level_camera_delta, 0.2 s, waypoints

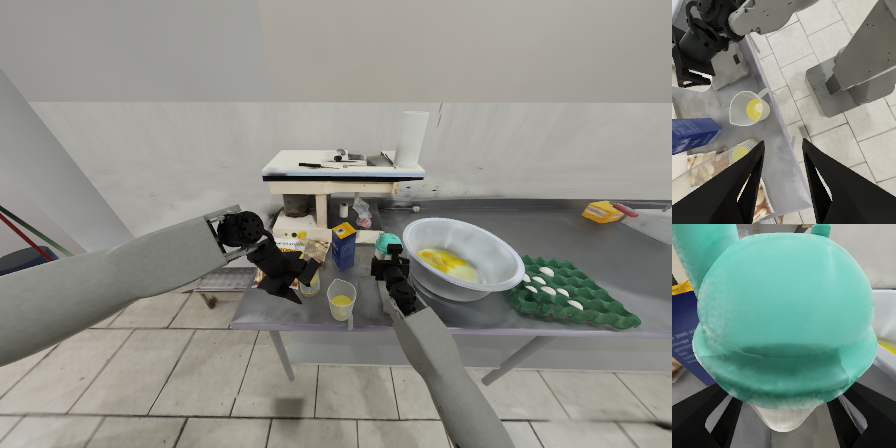R 189 512 503, 5 24 97, 100 0 -5, 81. L -83 399 280, 47 88 -4, -39 16 -91, 44. Base. Camera 644, 0 57 82, 100 0 0

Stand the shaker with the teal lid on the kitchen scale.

R494494472501489502488 L500500500500500500501 B500500500
